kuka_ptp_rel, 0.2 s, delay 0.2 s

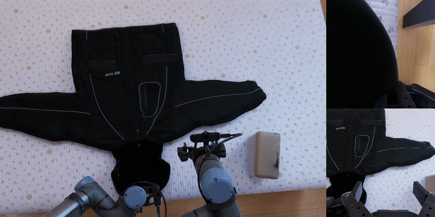R joints -72 -53 -112 -77 81 14, 370 -366 427, 49 -1 -87, 1 -100 1, 87. L joints -139 -103 -122 -45 90 40, 211 -134 37, -1 1 -100, -100 -1 1, 11. Camera 221 -215 1497, 25 -4 -97, -8 -100 2

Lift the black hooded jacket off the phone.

L: PTP_REL {A1 1.99, A2 0.39, A3 3.57, A4 -1.64, A5 2.05, A6 2.24}
L: GRIP(0.3)
